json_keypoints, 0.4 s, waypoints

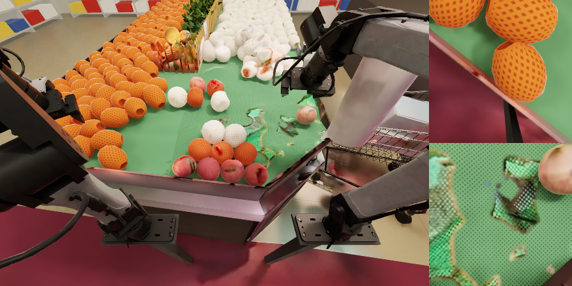R 350 -215 172, 47 -6 -88, -14 -99 -1, 94. L 211 471 193, 25 14 -96, 50 -87 1, 94. Camera -121 36 511, 63 4 -78, 1 -100 -4
{"right": {"points": [293.8, -208.1, 277.3, 358.2, -159.2, 172.0, 342.4, -271.7, 171.3]}, "left": {"points": [180.5, 454.0, 307.8, 239.2, 421.1, 193.2, 182.4, 519.9, 192.5]}}

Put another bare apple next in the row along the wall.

{"right": {"points": [334.4, -219.1, 159.3, 430.4, -228.0, 67.9, 375.6, -325.3, 90.9]}, "left": {"points": [180.5, 454.0, 307.8, 239.2, 421.0, 193.3, 182.5, 519.9, 192.5]}}
